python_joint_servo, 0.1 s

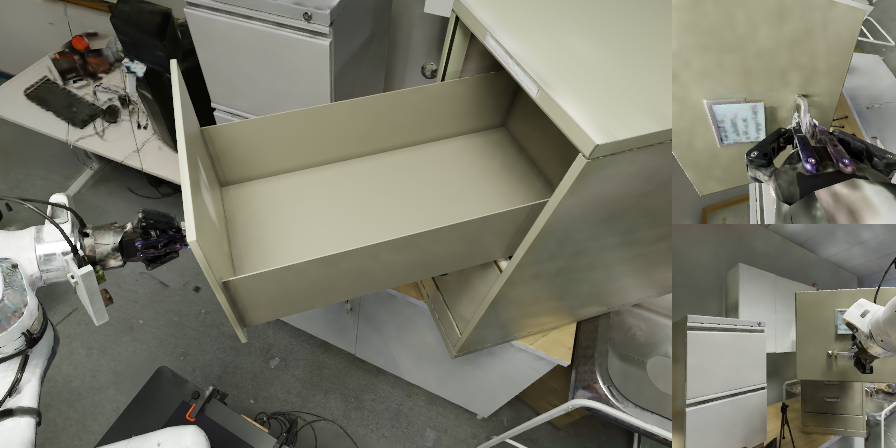R joints 45 -56 8 -145 -68 92 -2, 341 52 535, 77 -58 -27, -21 17 -96, 13. Camera 110 -346 1106, 51 30 -81, 50 -87 -1
arm.servo_j([0.790, -0.975, 0.138, -2.527, -1.182, 1.603, -0.037])
arm.gripper.move(0.013)

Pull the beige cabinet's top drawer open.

arm.servo_j([0.796, -0.975, 0.198, -2.522, -1.144, 1.577, -0.005])
arm.gripper.move(0.005)
